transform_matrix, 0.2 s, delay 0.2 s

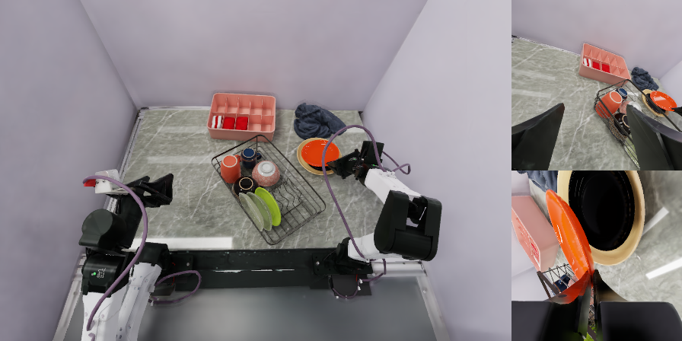R 361 -311 101, 70 15 -70, -61 -38 -69, 5. L 184 271 303, 99 -12 3, -12 -90 41, 86. Camera -126 10 857, 51 -2 -86, -1 -100 2
right matrix: 0.369 -0.612 0.700 0.361 -0.912 -0.382 0.147 -0.311 0.177 -0.693 -0.699 0.101; gripper: 0.005
left matrix: 0.022 -0.121 0.992 0.184 0.409 -0.905 -0.120 0.271 0.912 0.408 0.029 0.303; gripper: 0.086

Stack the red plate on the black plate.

right matrix: 0.264 -0.584 0.768 0.383 -0.955 -0.269 0.123 -0.318 0.135 -0.766 -0.628 0.086; gripper: 0.000
left matrix: 0.021 -0.122 0.992 0.184 0.408 -0.905 -0.120 0.271 0.913 0.408 0.030 0.303
